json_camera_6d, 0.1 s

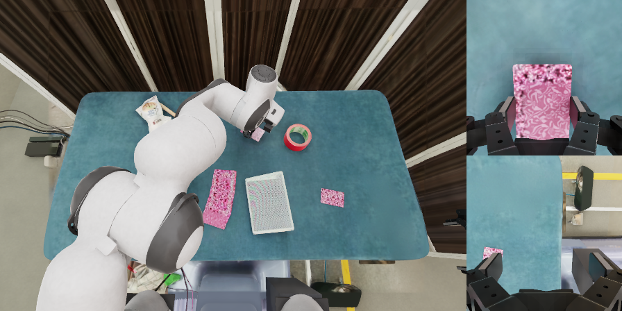R 505 204 503, 1 36 93, -2 93 -36, 85. L 79 -103 893, -1 35 94, -52 80 -30, 52. Camera 846, 0 -35 -94
{"right": {"position": [0.505, 0.204, 0.503], "rotation": [1.000, 0.012, -0.014, -0.016, 0.931, -0.365], "gripper": 0.085}, "left": {"position": [0.079, -0.103, 0.893], "rotation": [0.851, 0.495, -0.176, -0.525, 0.797, -0.299], "gripper": 0.052}}

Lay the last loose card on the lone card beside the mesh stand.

{"right": {"position": [0.505, 0.204, 0.503], "rotation": [1.000, 0.011, -0.014, -0.016, 0.931, -0.365], "gripper": 0.085}, "left": {"position": [0.088, -0.105, 0.863], "rotation": [0.865, 0.473, -0.168, -0.502, 0.810, -0.304], "gripper": 0.030}}
